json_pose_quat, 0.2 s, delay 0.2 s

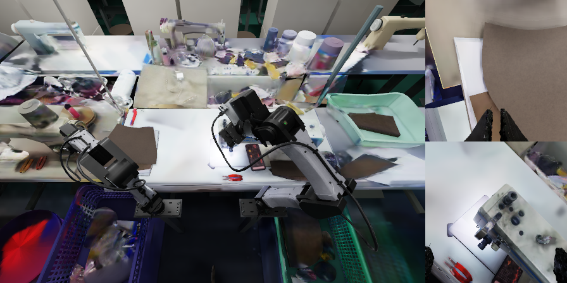R 205 -83 346, 61 27 -74, 63 -73 25, 94. L 205 536 107, 17 31 -94, 96 -25 9, 9. Camera -198 -9 860, 55 0 -84, 0 -100 0
{"right": {"position": [0.205, -0.083, 0.346], "rotation": [0.006, -0.858, -0.367, -0.360], "gripper": 0.094}, "left": {"position": [0.205, 0.536, 0.107], "rotation": [0.070, -0.774, -0.607, -0.166], "gripper": 0.009}}

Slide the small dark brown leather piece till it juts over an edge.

{"right": {"position": [0.200, -0.053, 0.348], "rotation": [0.013, -0.821, -0.405, -0.402]}, "left": {"position": [0.196, 0.566, 0.065], "rotation": [0.073, -0.725, -0.673, -0.128], "gripper": 0.000}}
